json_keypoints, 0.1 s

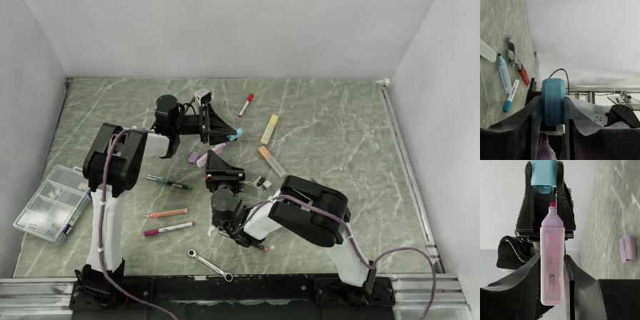R 331 56 129, 100 -4 0, -1 -2 -100, 23. L 405 6 138, 6 -100 -1, -2 -1 100, 23. Camera -180 15 950, 52 -3 -85, -2 -100 3
{"right": {"points": [211.3, 60.7, 129.2, 331.3, 56.9, 150.3, 331.1, 56.1, 107.0]}, "left": {"points": [397.5, 125.7, 139.2, 404.3, 5.7, 159.6, 405.1, 6.2, 116.6]}}

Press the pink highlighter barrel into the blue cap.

{"right": {"points": [211.3, 60.7, 129.1, 331.3, 56.6, 138.5, 331.2, 56.3, 118.5]}, "left": {"points": [397.5, 125.7, 134.9, 404.9, 5.8, 143.4, 404.9, 6.1, 123.4]}}
